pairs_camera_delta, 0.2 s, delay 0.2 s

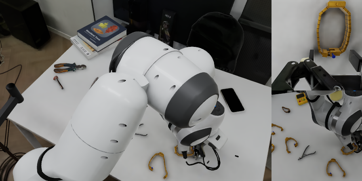R 255 257 1004, 1 60 80, -2 -80 60, 67. Camera 962, 0 -62 -79

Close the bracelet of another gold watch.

position x=-4 y=-1 z=-4 rotation rx=-1.2 ry=-1.8 rz=-0.9 grip=-1
